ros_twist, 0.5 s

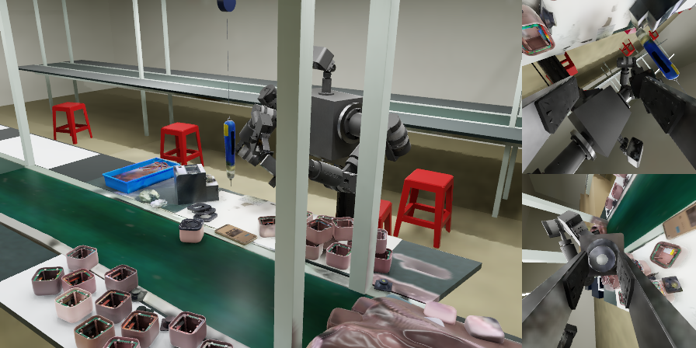R 358 55 311, 41 84 -36, 5 -41 -91, 30. L 388 185 268, -47 -81 -34, 56 -57 60, 67. Camera 1340 1479 853, -53 -78 -34, -83 56 0

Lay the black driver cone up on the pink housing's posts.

right_twist: {linear: {x: 0.000, y: 0.000, z: -0.002}, angular: {x: 0.00, y: 0.00, z: 0.00}}
right_gripper: {position: 0.015}
left_twist: {linear: {x: -0.009, y: -0.030, z: 0.001}, angular: {x: -0.21, y: 0.36, z: 0.16}}
left_gripper: {position: 0.066}
